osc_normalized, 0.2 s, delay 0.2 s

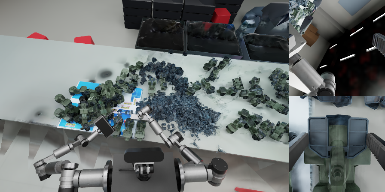R 493 -6 83, 27 -4 -96, -16 -99 0, 63. L 461 183 274, 69 -72 3, 46 48 75, 88. Camera -105 9 1384, 55 -3 -83, -4 -100 1

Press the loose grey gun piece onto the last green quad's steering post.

[-0.020, -0.027, 0.095, -0.011, 0.001, -0.002, -0.70, 0.000, 0.000, 0.000, 0.000, 0.000, 0.000, -0.91]
